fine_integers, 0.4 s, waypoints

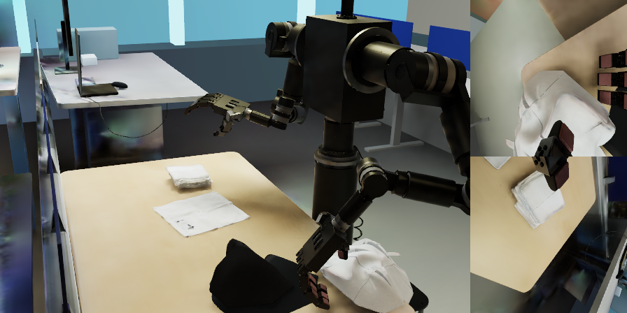R 351 -474 256, 93 2 -37, 1 -100 -1, 117, tips -37 84 167, 68 210 227, 65 238 202, 65 257 170. L 280 512 105, -33 -73 -60, -37 -49 79, 90, tips -28 -95 162, 5 -190 194, 0 -214 169, 0 -232 139. Camera 1034 1673 948, -32 -88 -34, -94 34 0
35125,-47385,25624,-25835,-63,-17601,11700,-3726,8448,16679,6850,21037,22689,6502,23805,20210,6517,25733,16981,28045,51204,10498,21373,-6121,-1567,9031,-2831,-9471,16159,529,-18984,19392,26,-21415,16923,-50,-23211,13892

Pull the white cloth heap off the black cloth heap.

35125,-47385,25625,-25835,-63,-17601,11700,-3735,8441,16690,6791,21026,22682,6476,23799,20207,6469,25723,16977,27982,51060,10128,21425,-6030,-1773,8994,-2769,-9506,16131,522,-18979,19389,27,-21415,16923,20,-23264,13920
